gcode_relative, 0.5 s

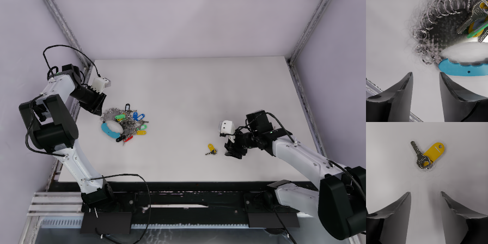R 203 -161 68, 18 68 -71, 97 -25 0, 34. L 389 416 76, 26 -20 -95, -57 -82 2, 32. Camera -115 -1 853, 49 3 -87, 0 -100 -3

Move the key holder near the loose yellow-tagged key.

T1 G91 G1 X4.9 Y0.6 Z-1.7 A1.8 B13.7 C-7.0 S26.0
T2 G91 G1 X3.5 Y0.8 Z-5.7 A0.9 B2.8 C-9.2 S30.9
